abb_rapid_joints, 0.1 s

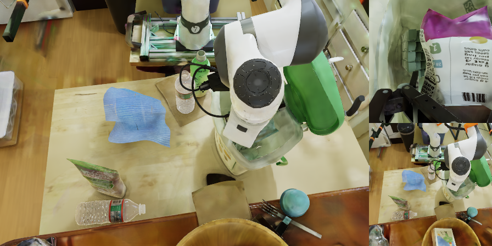R joints -7 17 17 -97 12 97 -8, 549 141 197, -32 23 -92, -19 93 30, 79. Camera 881 -47 822, -45 0 -89, 1 100 -1
MoveAbsJ [-7.4,17.2,16.5,-97.0,11.7,97.1,-8.3], vmax, fine, tool0;
g_MoveTo 78.9;

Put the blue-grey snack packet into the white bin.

MoveAbsJ [-6.6,16.8,16.8,-102.5,12.0,104.0,-8.6], vmax, fine, tool0;
g_MoveTo 79.1;
